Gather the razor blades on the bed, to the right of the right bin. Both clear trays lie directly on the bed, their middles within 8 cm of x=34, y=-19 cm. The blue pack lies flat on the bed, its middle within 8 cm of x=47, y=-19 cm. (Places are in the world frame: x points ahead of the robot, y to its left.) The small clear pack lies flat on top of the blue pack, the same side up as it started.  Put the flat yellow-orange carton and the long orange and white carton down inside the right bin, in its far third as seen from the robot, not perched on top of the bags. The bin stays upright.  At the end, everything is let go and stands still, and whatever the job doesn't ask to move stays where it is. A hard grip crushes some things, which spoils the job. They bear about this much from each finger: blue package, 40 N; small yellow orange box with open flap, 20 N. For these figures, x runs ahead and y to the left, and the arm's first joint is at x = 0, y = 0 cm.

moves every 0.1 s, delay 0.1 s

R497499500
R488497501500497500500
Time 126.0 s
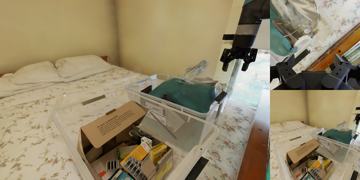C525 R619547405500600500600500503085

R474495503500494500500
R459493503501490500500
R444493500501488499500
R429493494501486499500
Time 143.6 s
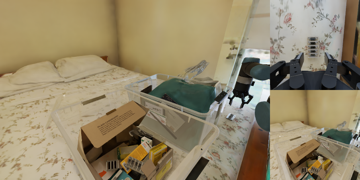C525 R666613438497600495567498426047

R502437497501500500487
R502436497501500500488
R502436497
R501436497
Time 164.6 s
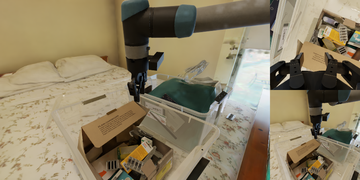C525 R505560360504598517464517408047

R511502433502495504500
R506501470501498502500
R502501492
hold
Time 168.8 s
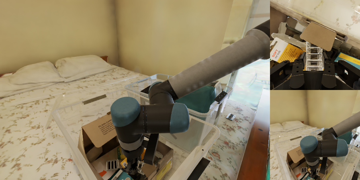C525 R502618336510598520468522408035

R495470506
R492456508
R497445505
R504444502
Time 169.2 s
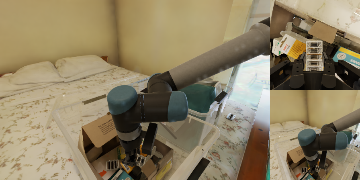C525 R501610338511597520468522408035

R509443499
R508443499
R508442498
R508442497
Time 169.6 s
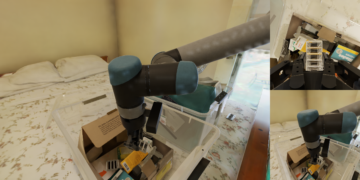C525 R504589338511597520468522408035

R508442497
R509443497
R509443497
R509443497
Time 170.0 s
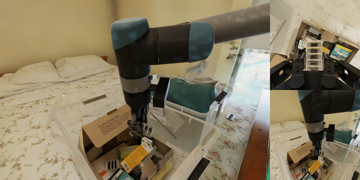C525 R507570337511597520468522408035

R505461498
R502481499
R500495499
R500495499
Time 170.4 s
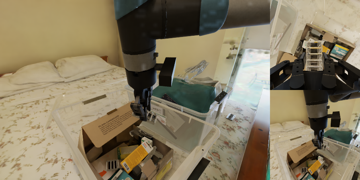C525 R509559337511597520468522408035

R500496499
R500496499
R500497500
R500498500
hold
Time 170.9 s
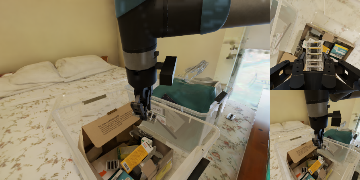C525 R509558336510598520468522408035

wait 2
R501499504500501500490
R503499516499504500490
R508498534499508500490
R514498554498513500490
R521497570498517500490
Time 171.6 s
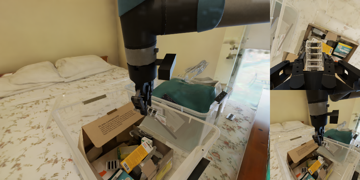C525 R510557344511598518462521410035

R529498583497520500490
R538498592497523500490
R548498598496526500490
R559497601496529500490
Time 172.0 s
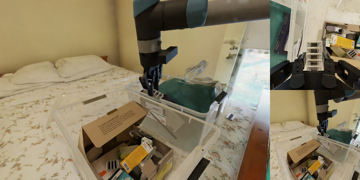C525 R521556374515598511440518422035

R570498601495531501490
R581499598495533501490
R590500591495535502490
R597501582496536502490
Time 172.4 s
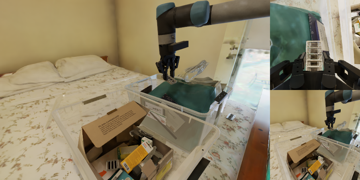C525 R547555411515599500414513451035

R602502572496536502490
R605504561496535502490
R606505549496535503490
R604506537496535503490
